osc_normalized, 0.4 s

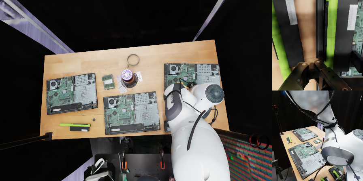R 566 -172 32, 12 0 -99, 99 9 12, 55. Camera 424 58 861, 16 10 -98, 13 -99 -8

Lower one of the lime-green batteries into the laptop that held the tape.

[-0.203, -0.003, 0.237, -0.038, 0.182, 0.068, -0.56]
